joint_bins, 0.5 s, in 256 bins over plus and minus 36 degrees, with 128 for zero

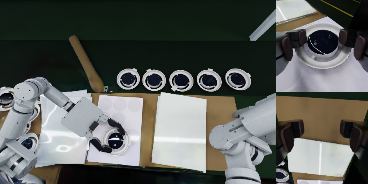R joints 156 -80 -61 -86 140 -144 -148, 371 -611 127, -2 0 -100, -100 0 2, 101. L joints -114 -93 121 -93 -70 104 70, 292 -18 45, -48 -68 -55, -81 59 -3, 80. Camera 280 -169 825, 35 6 -93, 4 -100 -5

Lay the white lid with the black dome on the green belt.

128 128 128 128 128 128 128 255 122 128 127 115 121 136 110 182
